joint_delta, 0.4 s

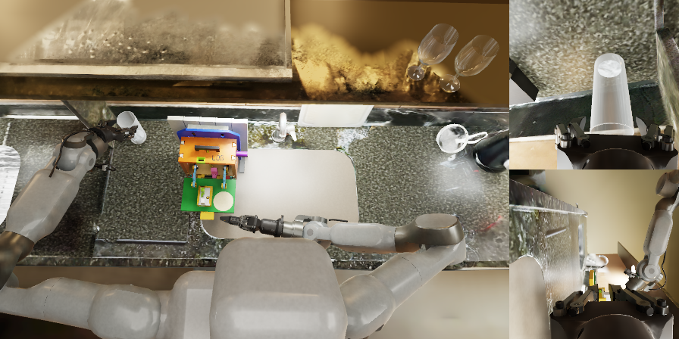R joints -1 33 -90 114 -47 0 37, 269 82 118, 16 99 0, 0 0 100, 18. L joints -30 -9 76 -93 96 -28 -4, 593 431 132, 68 -19 -71, 26 96 0, 77. Camera 50 -5 1217, 33 -1 -94, 1 -100 1

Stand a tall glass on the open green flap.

R539433496552498535486501 L500500500500500500500499
